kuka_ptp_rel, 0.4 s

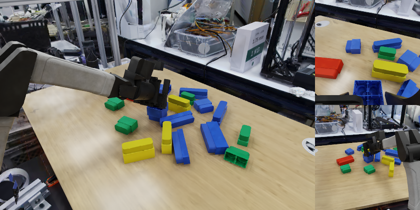R joints 10 120 88 2 -19 -12, 557 146 68, 74 46 -48, 53 -85 1, 74. Camera 224 -397 468, 45 71 -54, 83 -55 -4

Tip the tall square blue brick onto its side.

PTP_REL {A1 0.35, A2 1.11, A3 0.21, A4 -0.14, A5 -0.26, A6 0.14}
